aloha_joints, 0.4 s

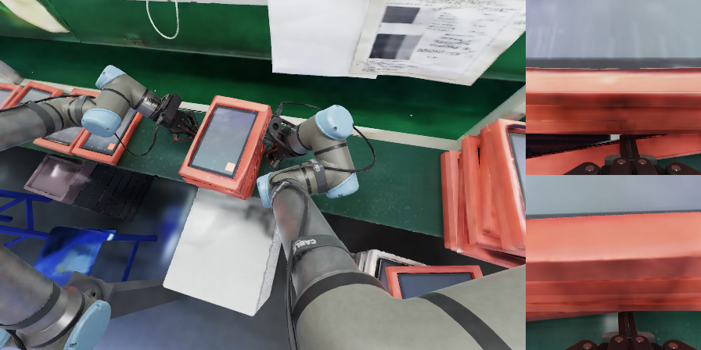R joints -60 -122 -103 -22 120 -50, 591 -57 73, 5 61 -79, 100 -7 1, 0. L joints -82 -118 -101 -58 54 104, 610 190 74, -4 -61 -79, -100 7 0, 0. Camera 274 -212 739, 34 21 -92, 25 -96 -12
[-1.435, -2.066, -1.760, -1.020, 0.942, 1.812, 0.00, -1.043, -2.138, -1.805, -0.382, 2.092, -0.879, 0.00]

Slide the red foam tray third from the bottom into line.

[-1.440, -2.083, -1.741, -1.017, 0.941, 1.806, 0.00, -1.049, -2.158, -1.785, -0.387, 2.094, -0.884, 0.00]
